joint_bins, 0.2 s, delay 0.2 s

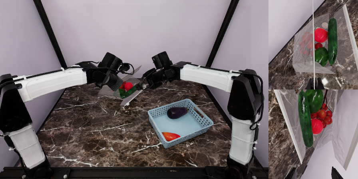R joints 43 112 98 -28 -2 -93, 427 -51 206, 56 50 -67, 50 45 75, 50. L joints -45 101 92 -37 -25 13, 390 111 236, 73 -14 -66, -54 -71 -45, 1. Camera -180 8 658, 77 1 -64, 0 -100 -1

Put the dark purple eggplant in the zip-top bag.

127 113 112 120 136 141 138 129 128 128 127 130 129 0
